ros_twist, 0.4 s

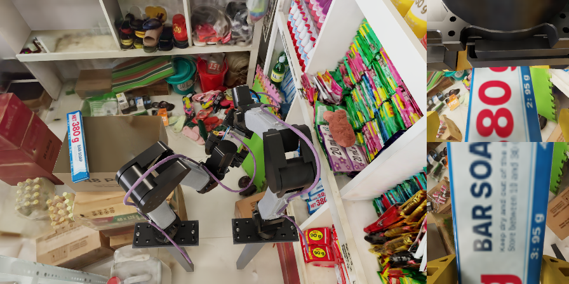R 363 -99 78, 46 5 -89, -42 -87 -27, 61. L 297 -64 81, 86 -31 -40, -43 -87 -26, 92. Camera -195 9 870, 53 -1 -85, -4 -100 -1

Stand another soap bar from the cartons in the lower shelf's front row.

right_twist: {linear: {x: 0.055, y: -0.015, z: -0.073}, angular: {x: -0.05, y: -0.01, z: -0.02}}
right_gripper: {position: 0.020}
left_twist: {linear: {x: -0.082, y: 0.031, z: 0.078}, angular: {x: 0.00, y: 0.01, z: 0.00}}
left_gripper: {position: 0.093}
